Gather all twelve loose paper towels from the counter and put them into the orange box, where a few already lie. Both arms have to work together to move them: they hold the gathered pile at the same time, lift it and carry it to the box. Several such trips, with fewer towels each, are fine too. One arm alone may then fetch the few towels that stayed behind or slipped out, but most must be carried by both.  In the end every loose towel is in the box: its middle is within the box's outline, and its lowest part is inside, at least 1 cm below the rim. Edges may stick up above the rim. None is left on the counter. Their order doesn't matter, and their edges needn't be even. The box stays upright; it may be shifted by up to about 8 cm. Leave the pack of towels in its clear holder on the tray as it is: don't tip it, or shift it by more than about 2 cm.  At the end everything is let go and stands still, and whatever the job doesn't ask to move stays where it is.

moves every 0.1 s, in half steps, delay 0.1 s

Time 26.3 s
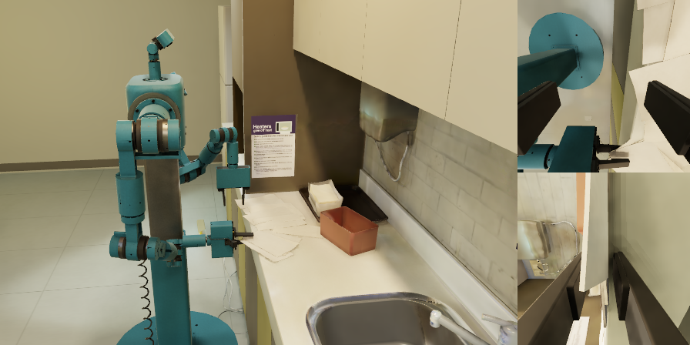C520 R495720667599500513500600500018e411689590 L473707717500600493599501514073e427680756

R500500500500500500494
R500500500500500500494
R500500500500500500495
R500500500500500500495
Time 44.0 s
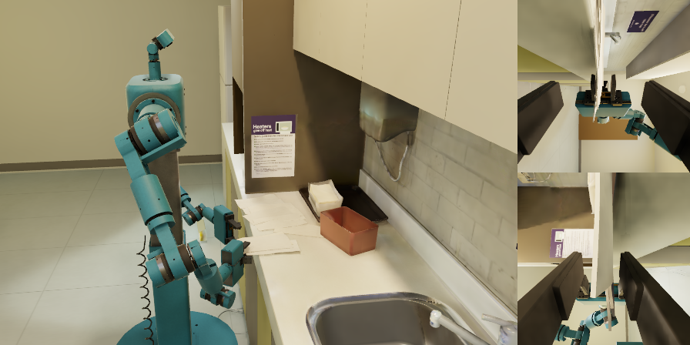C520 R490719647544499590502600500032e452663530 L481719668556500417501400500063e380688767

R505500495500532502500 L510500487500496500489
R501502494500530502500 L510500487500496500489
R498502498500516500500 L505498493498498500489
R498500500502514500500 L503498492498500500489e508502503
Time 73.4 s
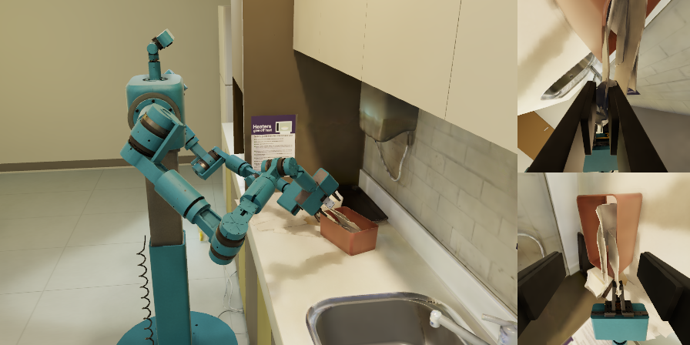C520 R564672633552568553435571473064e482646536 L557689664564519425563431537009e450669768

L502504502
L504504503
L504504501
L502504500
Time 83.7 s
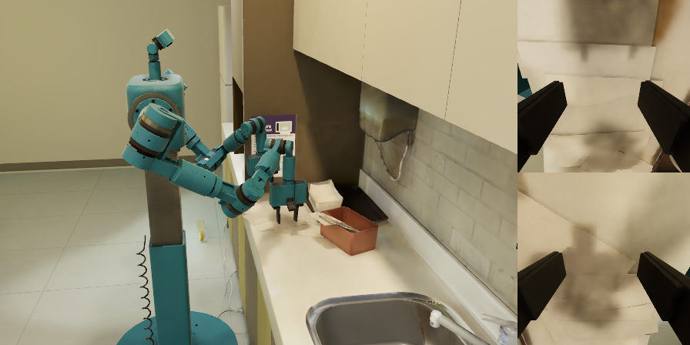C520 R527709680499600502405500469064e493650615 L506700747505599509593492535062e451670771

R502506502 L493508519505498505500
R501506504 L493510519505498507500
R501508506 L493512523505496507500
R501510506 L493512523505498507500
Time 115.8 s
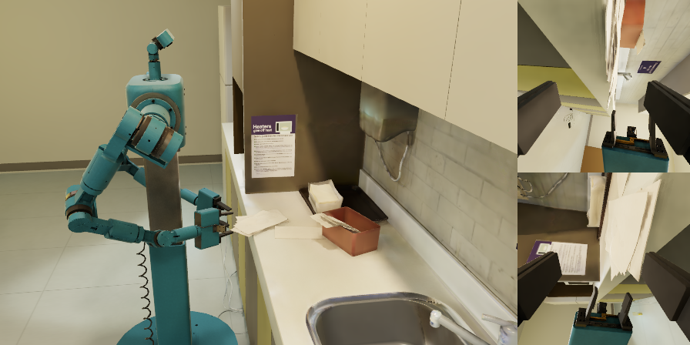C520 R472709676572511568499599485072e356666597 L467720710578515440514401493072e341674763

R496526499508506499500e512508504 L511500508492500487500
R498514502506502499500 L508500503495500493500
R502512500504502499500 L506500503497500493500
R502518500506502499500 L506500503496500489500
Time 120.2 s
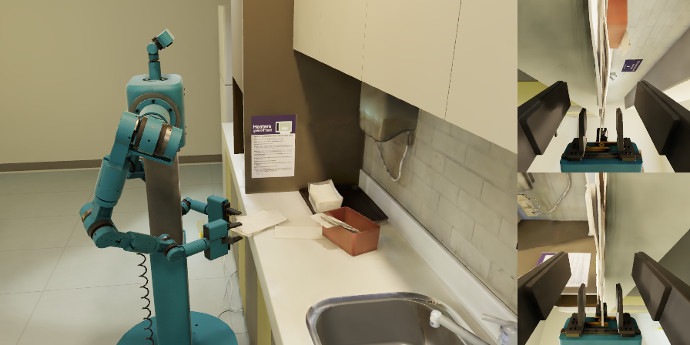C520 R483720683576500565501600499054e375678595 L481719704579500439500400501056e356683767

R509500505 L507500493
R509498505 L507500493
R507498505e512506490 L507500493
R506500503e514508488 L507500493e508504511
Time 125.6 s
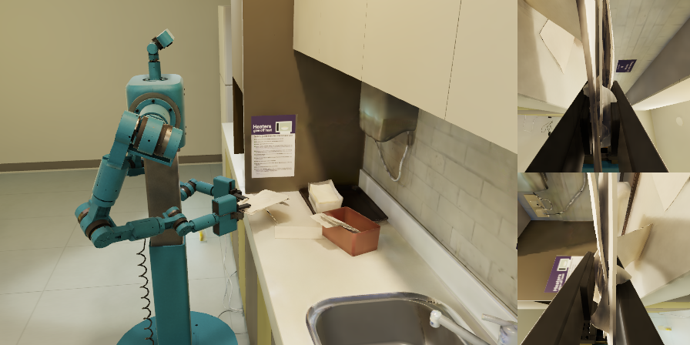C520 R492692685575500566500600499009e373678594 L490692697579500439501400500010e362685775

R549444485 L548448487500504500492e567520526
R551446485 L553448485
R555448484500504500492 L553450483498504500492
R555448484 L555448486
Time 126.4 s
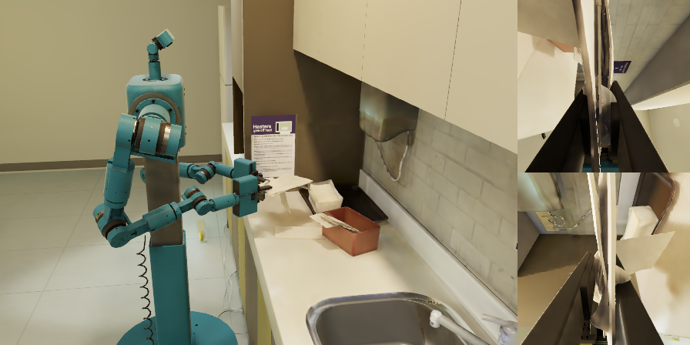C520 R514671679578502563499600499009e386683603 L512671691577501436503400501010e393690780

R552448475500502500492 L554450478
R552448473 L550450473500504498492
R551450471500504500492 L549450469
R550450465e572522474 L549452467
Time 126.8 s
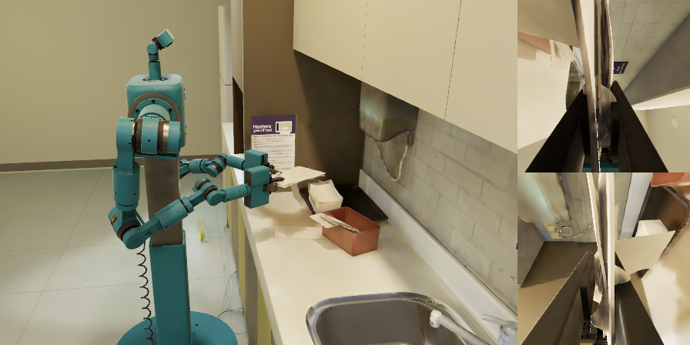C520 R525660673579503562498600498009e398686604 L524660686576501434502400501010e411688780

R548450463e584524452 L548454463
R548454463 L546454460500502500492
R546454460500502498492 L546452460
R546454460 L546454460500502500492
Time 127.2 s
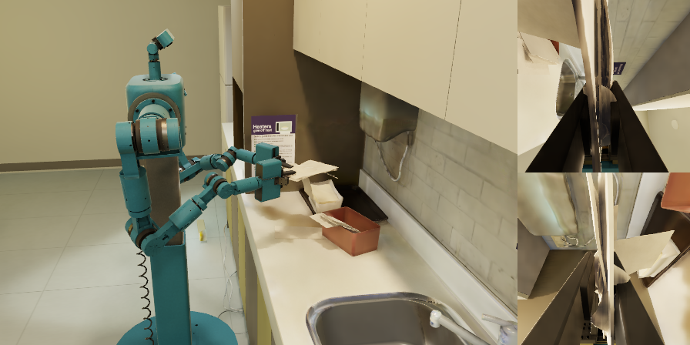C520 R535651665580503561498600498009e414689598 L534651678575501434502400501010e426683774

R546454460500502498492e586506452 L544456460
R547454458e587502444 L544456460500502500492
R546456460498502500492 L547456458
R547456458 L547454458500502500492
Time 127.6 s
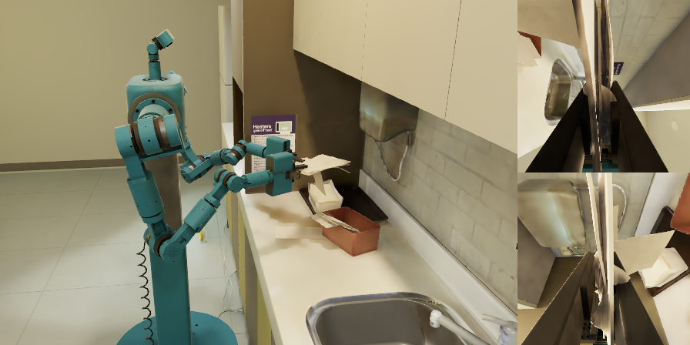C520 R545642657580503560497600498009e431690591 L544642669574502433503400501010e440676768

R544454460 L544452460e569452486
R545454458498504500492 L546452460500502498492e568448490
R547454458 L547456458
R546454460e571476454 L546454460500502498492
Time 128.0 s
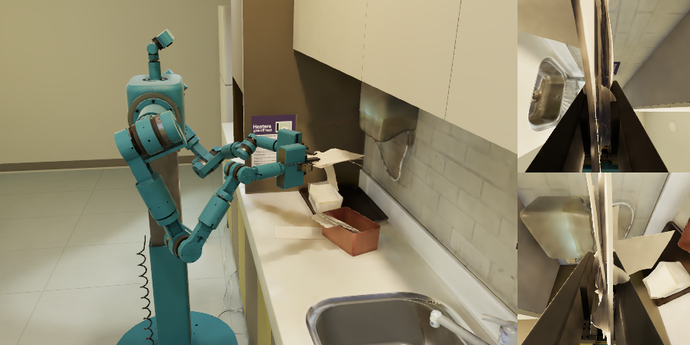C520 R555632648581504558497600498009e446687585 L554633661573502432504400502010e453666764

R546456460e568474451 L544454460
R526474475 L526472477e535462493
R505492493 L505492495e517484509
hold
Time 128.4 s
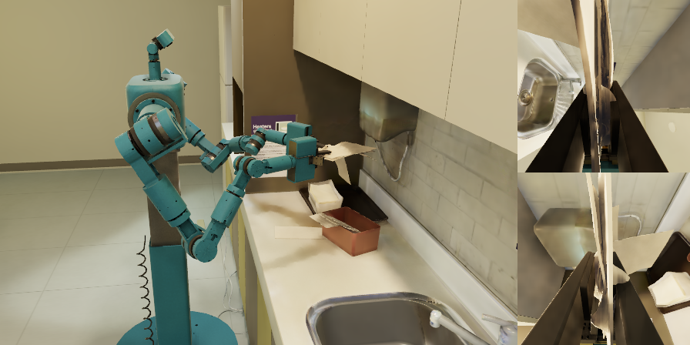C520 R561626643581503558498600498009e456683579 L560627656573501432503400502010e460658760

hold
hold
R502506500497502504492 L502506498497502504492
R506510501497502508492 L504512499497500508492
R508516501494498511492 L506518501494498511492
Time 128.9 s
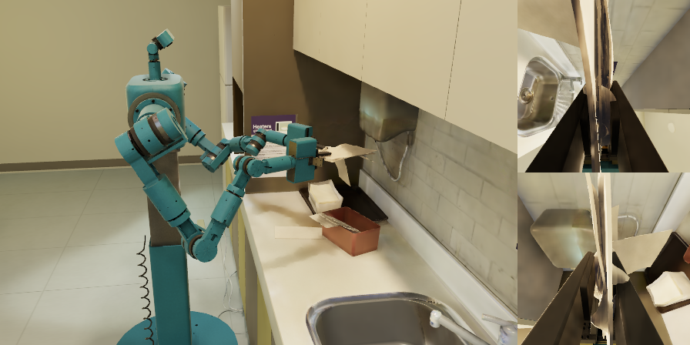C520 R561628643582507557494600497009e458683579 L561628656573503431506400503010e461658761

R508522501492498513492 L508524499492500513492e507496509
R506512501495500507492 L506516499495500509492e512490516
R508512499495500509492 L506516501495500509492
R510520499492500515492 L508524501492500513492
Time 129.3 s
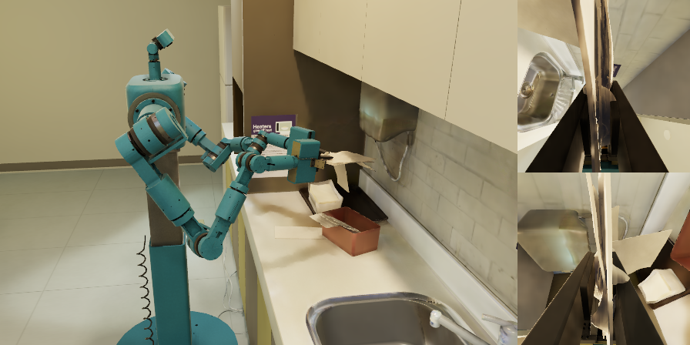C520 R563632643580516557486599492009e462681579 L562633656573505431515402508010e461657762

R506510501495500507492 L506516501495500509492
R506510501495498507492 L504514499495500509492
R508522501492498515492 L508524499492498513492
R508512499495500509492 L504516501495500509492
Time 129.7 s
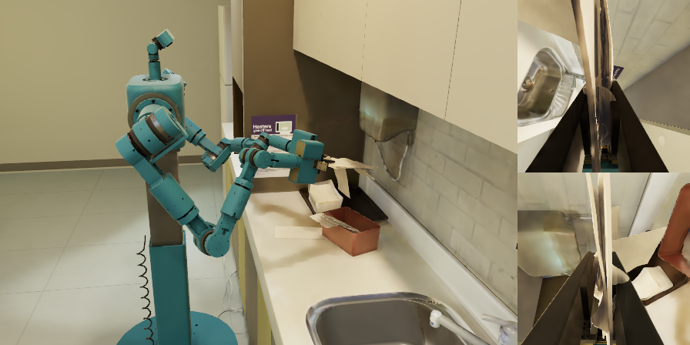C520 R564636643578527557477596486009e468678578 L564637655572508431524404514010e461657761

R508510501495500507492 L504516501495500509492e507496507
R508520501492500513492 L508522501492498513492
R506514501495500509492 L504516501495500509492
R506512501495500509492 L502516498495500509492
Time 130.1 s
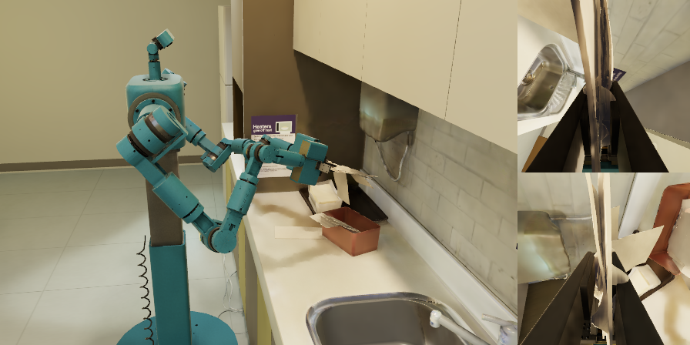C520 R566639643575535555470594482009e473674578 L565641656572511431531407518010e461657761

R506522501492500515492 L506526501494500513492
R506510501495500509492 L504516501495500509492
R506510501495500507492 L504514501495500509492
R506520501492500513492 L504524501492500515492
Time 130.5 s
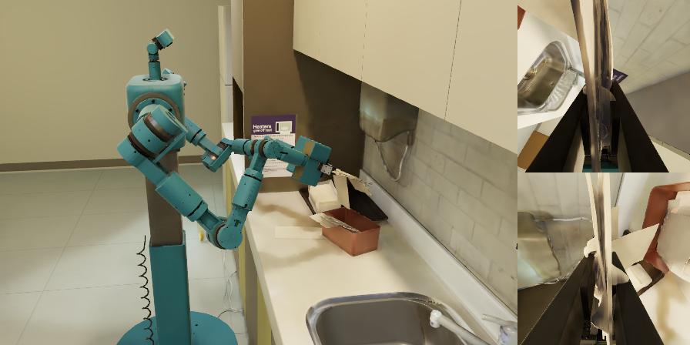C520 R567643643572544553461589478009e477671578 L566646656571514431539411522010e461657761

R504514501495500509492 L502516500495500509492e493506491
R506512501495500509492 L504516501495500509492e493506491
R506522501492500515492e522484517 L504524499490500515492
R504514501495500509492e514490516 L502516498495500509492
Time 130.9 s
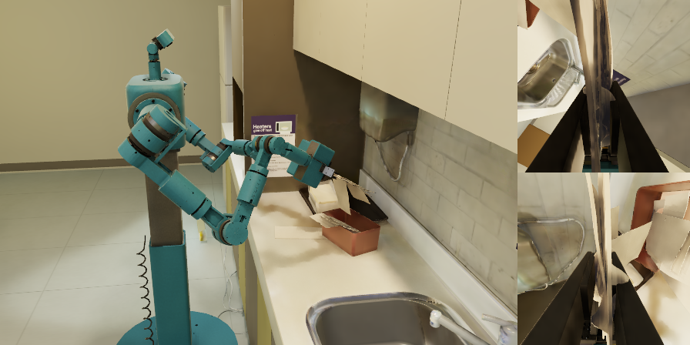C520 R568648643567555551453584473009e482668579 L566651656569517430548417527010e461658760

R503512505495500509492 L502516500495500509492
R506522503492500513492 L504524501492500513492
R506510501495498507492 L502514500495500507492
R504514501495500509492 L502514500495500509492
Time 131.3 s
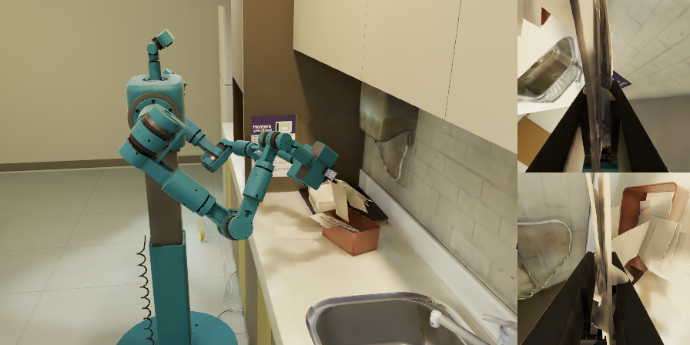C520 R569651643563561549447579469009e485665581 L567655656568518429554421531010e461658760

R504522501492500515492 L502524500492500515492
R504514503495500509492 L502516500495500509492
R504512503495500509492 L502516500495500509492
R504522501492500515492 L502524500492500515492
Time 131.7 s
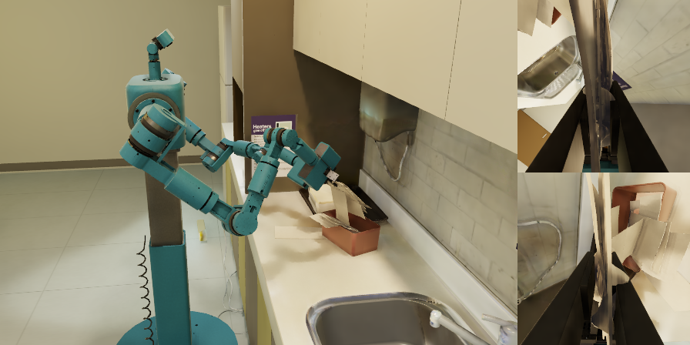C520 R569655644556569545440572465009e489662583 L567659656566521428561429535009e461657760

R504510501495500509492 L502514500495500509492
R504512503 L504514503
R504522503 L504522503e493506493
R504526503498500502492 L504526503500500502492e493506493
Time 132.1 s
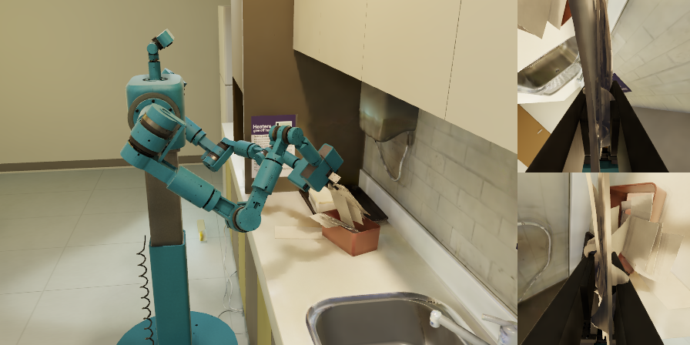C520 R570658644554572543437569463009e490660583 L568663656565522427564432537009e462657761

R504526501 L504524501
R504526501 L504524503498500502492
R504526503500500502492 L504526503
R502516502 L502516500
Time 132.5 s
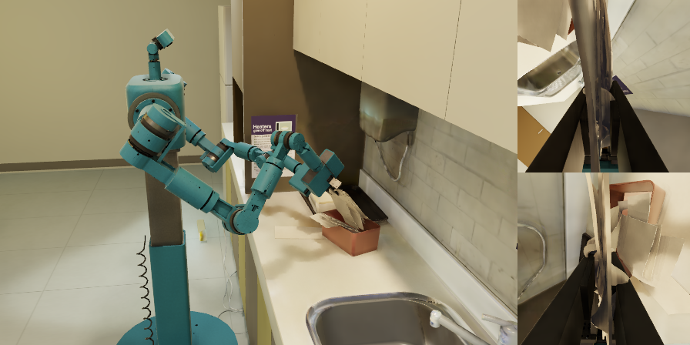C520 R571664644553574543436567463009e488662583 L569668657565522427564433538009e461657760

R502512500 L502512500
R502518500498500502492 L502516502500500502492
R500518500e495506509 L502516502
R502514502 L502514500
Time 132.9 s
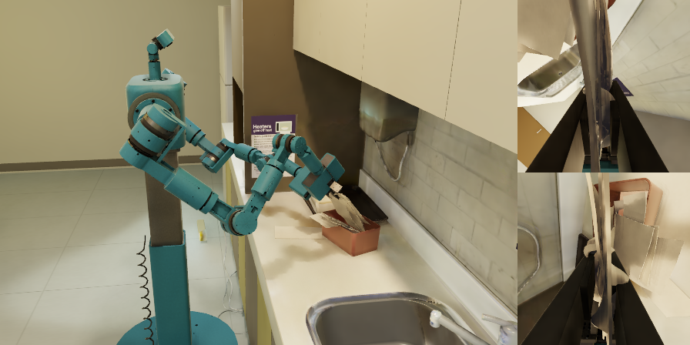C520 R572667645552574542436566462009e487663584 L569671657565522427565434538009e461658760

R502514502 L502514500
R502514500 L502514502
R502512500500500502492 L502512500500500502492
R500510500 L502510500
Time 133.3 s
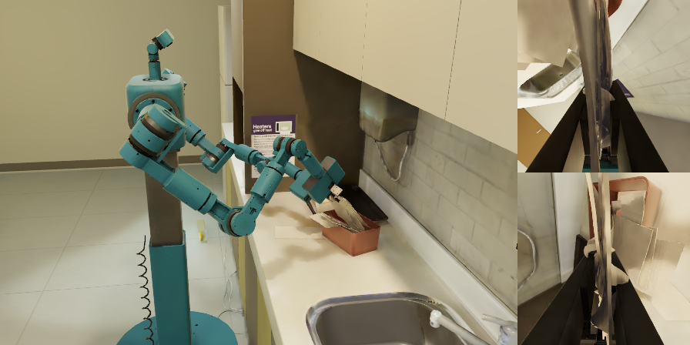C520 R572670645551575542435566462009e486664584 L569675657565523427566435538009e461657760

R502510500 L500510502
R502510502 L500510502
R500508502 L502508500
R500508500 L502506500
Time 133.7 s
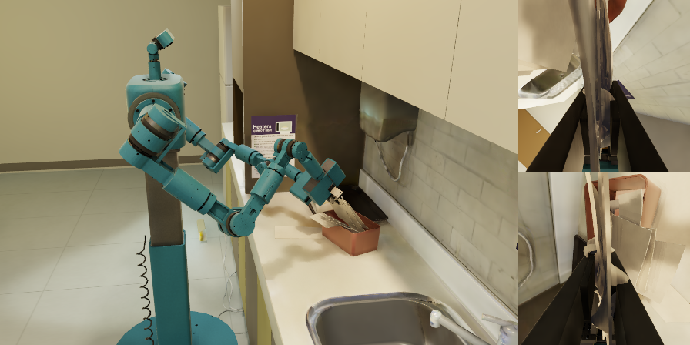C520 R572672645551575542435566462009e486665584 L570676657565523427566435538009e461657760

R502508500 L502506500
R500504500500500502492 L500506500
R500504500 L500506500
R502504500
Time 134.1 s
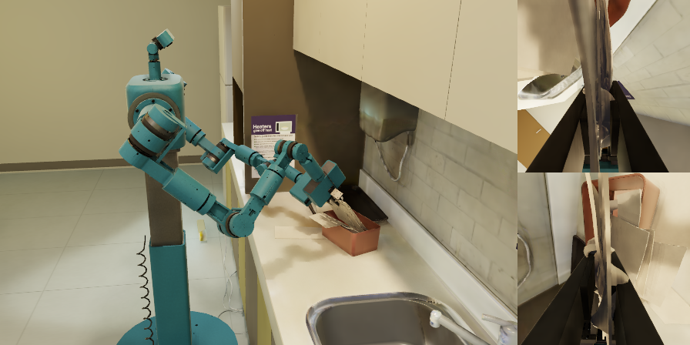C520 R572673645551575542435565462009e485665584 L570678657565523427566436538009e461657760

R500506500 L500504500500500500492
R500504500 L500504500
R500504500 L500504500
R502504500 L502506500
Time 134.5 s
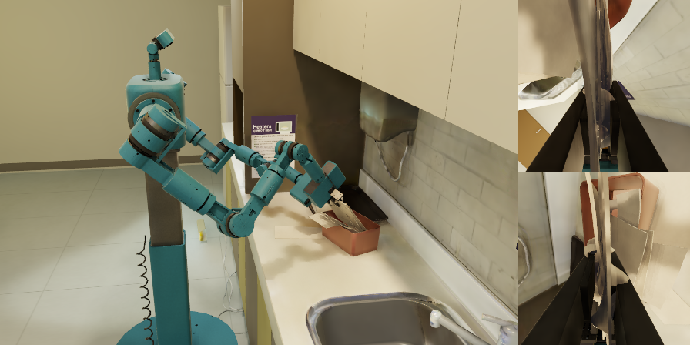C520 R573674645551576542434565462009e485666584 L570679657565523427566436539009e461657760

R502506500 L502506500
R500506502 L500504502
R500504502 L500504502500500502492
R500504500 L500504500
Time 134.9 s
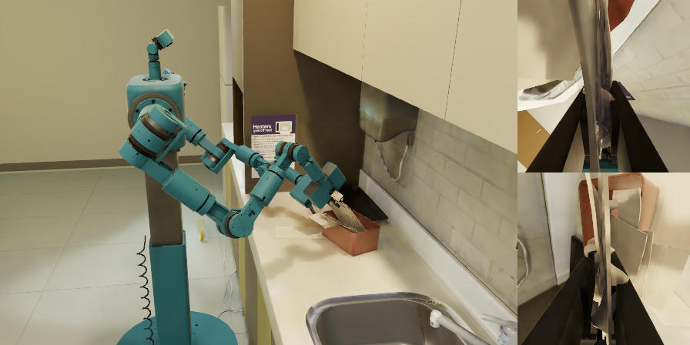C520 R573675645550576542434565462009e485666584 L570680657564523427566436538009e461657760

R500504500498500502492 L500504500
R500504500
hold
hold
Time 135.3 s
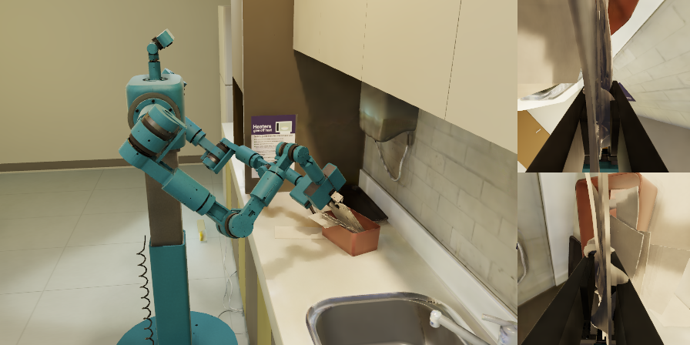C520 R573676645550576541434564461009e485666585 L570681657564523427567437539009e462656760

hold
hold
R500500500500500500540 L502500500500500500540
R500500500500500500540 L500500500500500500540
R500500500500500500535 L500500500500500500535
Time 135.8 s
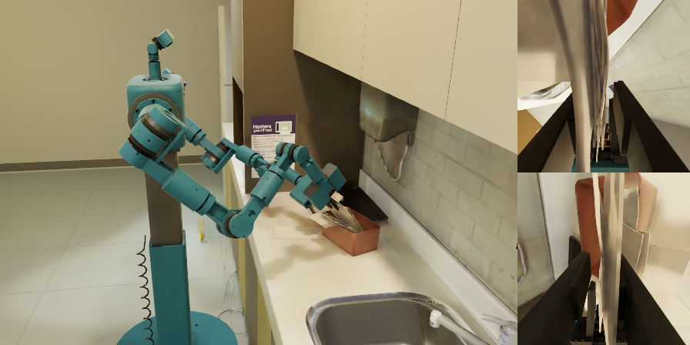C520 R573676645550576541434564461034e485666585 L570680657564523427567436539034e462656760

R500500500500500500519 L500502500500500500520
hold
hold
hold
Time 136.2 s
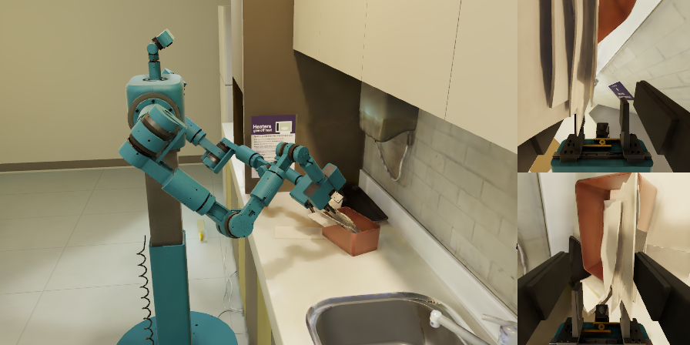C520 R573676645550576541434564461054e485666585 L570680657564523427567436539054e462656760

hold
hold
hold
hold
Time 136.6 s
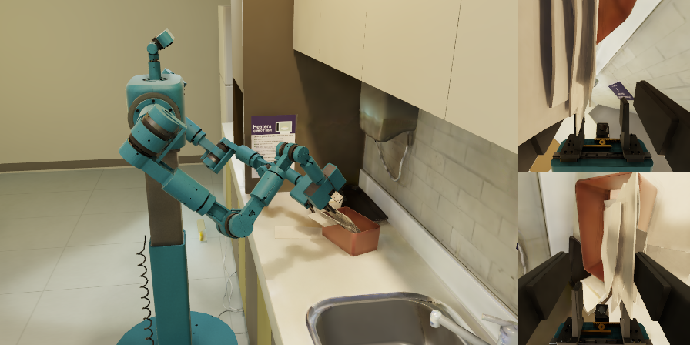C520 R573676645550576541434564461054e485666585 L570680657564523427567436539054e462656760

hold
R499496496 L497498504
R497492492 L493498507
R494488487 L488496512
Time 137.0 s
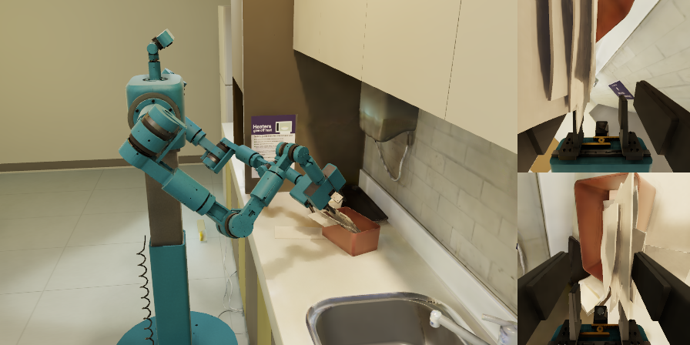C520 R572676645550577541434564461054e485666584 L569679657564522426566436538054e461657760

R490482482 L485496518
R496488489 L490498511
R496490489 L490498511
R490484484 L486496516
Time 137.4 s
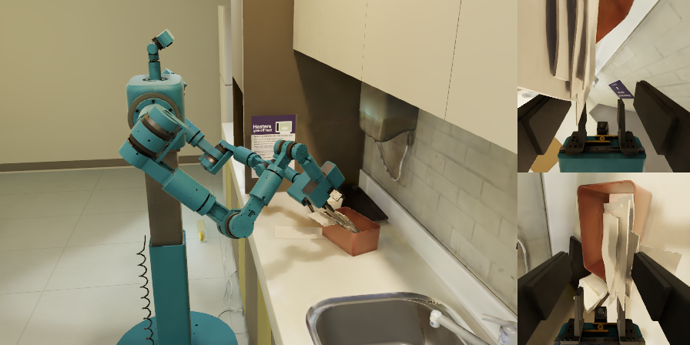C520 R571673642550577541434564460054e485665583 L566678659564522426566436538054e459661763

R496490489 L492500513
R496490489 L490498511
R492484485 L486496514
R496488489 L490498511
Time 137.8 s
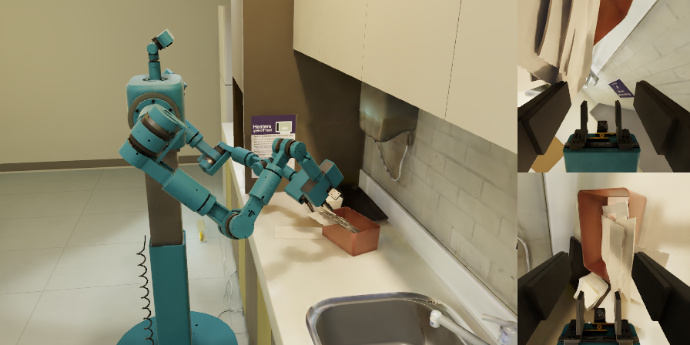C520 R569670639550577541434564460054e485665581 L564677662564522426566436538054e456663766

R495490491 L492498511
R494488489 L488498512
R496488487 L490498511
R496488489 L490498511
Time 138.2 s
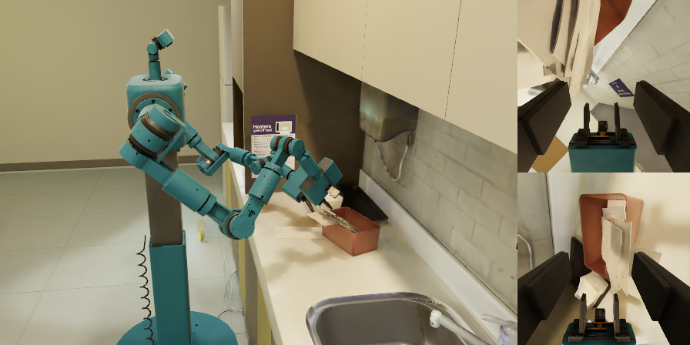C520 R568668637550577541434564460054e486664580 L562677665564522426566435538054e454666769

R496490489 L490498511
R495490491 L491498509
R495492491 L493498509
R495492491 L493500507
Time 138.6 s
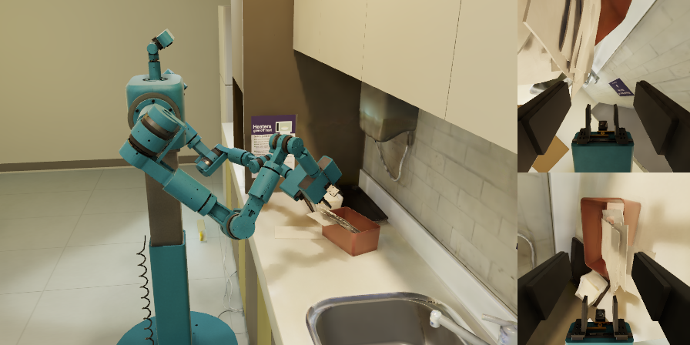C520 R567666635550577541434564460054e486664579 L560676667564522426566435538054e453667771

R497492493 L495500507
R497494493 L495498507
R497494493 L495498507
R499494496 L495500505
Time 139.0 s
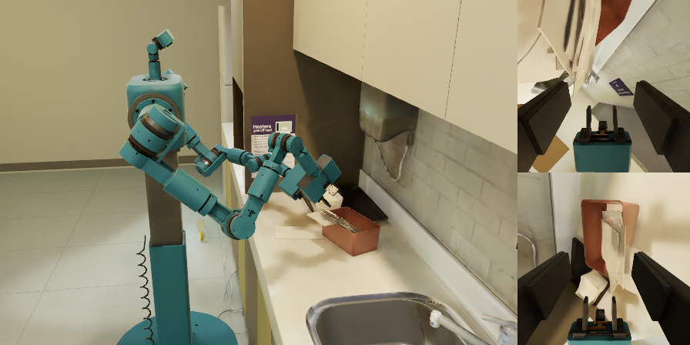C520 R566665633550577541434564460054e487664578 L559676668564522426566435538054e452668772

R499494496 L495500505
R499496496 L495500503
R498496498 L497500504
R496496497 L497498504
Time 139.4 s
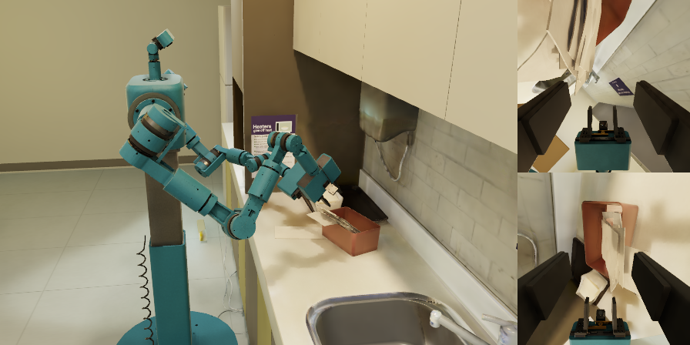C520 R565664633550577541434564460054e487663577 L558676669564522426566435538054e451669773

R499496496 L497500504
R499498496 L498500502
R498498498 L497500504
R498496498 L497498504
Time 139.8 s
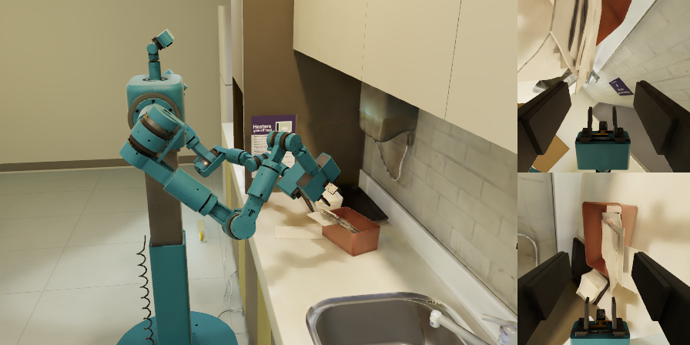C520 R565663632550576541434564461054e487663577 L557675670564522426566435538054e451669774

R499496496 L497498504
R499496496 L497500504
R498496498 L497500504
R498496498 L497500504
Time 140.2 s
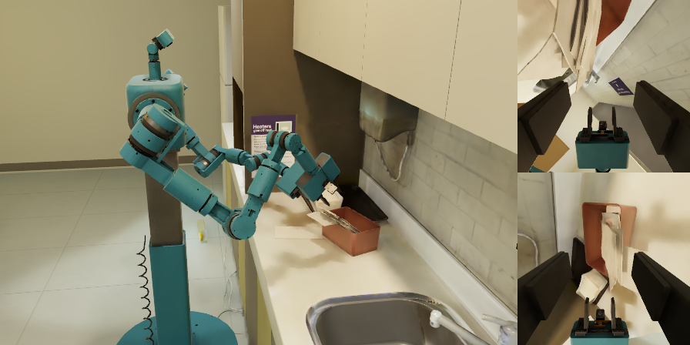C520 R565662631550577541434564460054e487663577 L557675670564522426566435538054e450670774

R499498496 L497500504
R499498496 L498498502
L498500502
hold
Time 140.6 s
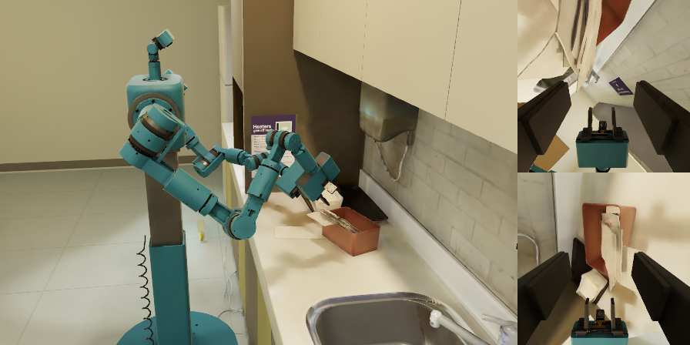C520 R564662631550576541434564461054e487663576 L556675671564522426566435538054e450670775

hold
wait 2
R495508503503500494492
R491518507506502489492
R487524506508502489487
